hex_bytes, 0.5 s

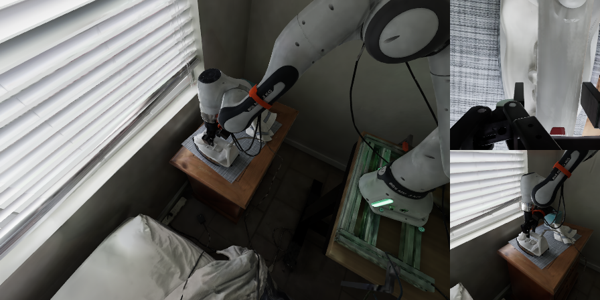R -42 710 482, 0 100 0, -53 0 -85, 51. Camera 818, 0 86 52, 100 0 0

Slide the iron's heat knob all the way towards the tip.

8088017FC7E97FC8023F4
